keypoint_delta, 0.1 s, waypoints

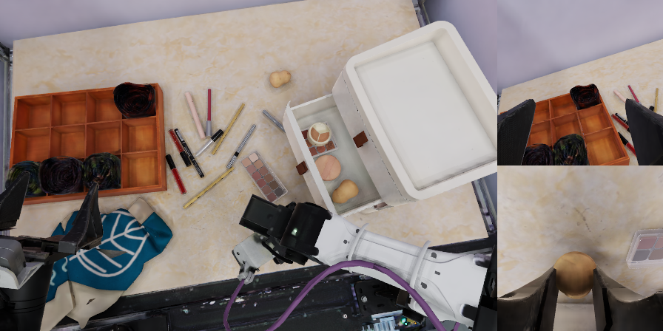R 99 722 40, -6 100 3, -56 -5 82, 30. L -272 446 76, 15 -13 98, 98 15 -13, 89. Camera 764, 0 97 23, 100 0 0

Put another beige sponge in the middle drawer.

R533408494422491547446477517 L500500500
